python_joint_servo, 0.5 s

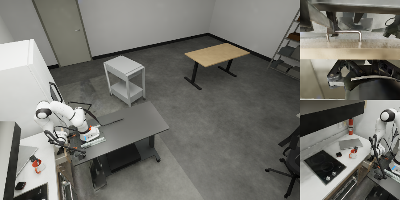R joints -9 39 9 -159 21 199 -23, 311 -19 -122, 1 -1 -100, -5 100 -1, 62. Camera -183 1389 1584, -33 -68 -65, -90 44 0
arm.servo_j([-0.149, 0.680, 0.162, -2.773, 0.366, 3.471, -0.410])
arm.gripper.move(0.062)

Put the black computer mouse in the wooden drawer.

arm.servo_j([-0.183, 0.722, 0.181, -2.752, 0.334, 3.512, -0.392])
arm.gripper.move(0.022)
